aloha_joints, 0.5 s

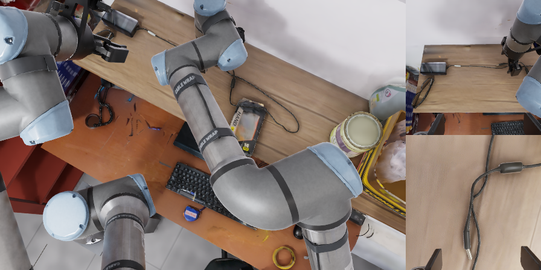R joints -39 -139 -60 -71 90 131, 598 230 629, 0 0 -100, -98 -18 0, 87. L joints -45 -53 -110 -86 70 41, 372 359 998, 49 0 -87, 0 -100 0, 87. Camera 131 -1 1724, 21 11 -97, 47 -88 0
[-0.783, -0.920, -1.920, -1.504, 1.220, 0.717, 1.00, -0.675, -2.420, -1.046, -1.243, 1.568, 2.282, 0.99]

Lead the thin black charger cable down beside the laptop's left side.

[-0.783, -0.920, -1.920, -1.504, 1.220, 0.717, 1.00, -0.672, -2.428, -1.044, -1.237, 1.573, 2.290, 0.99]
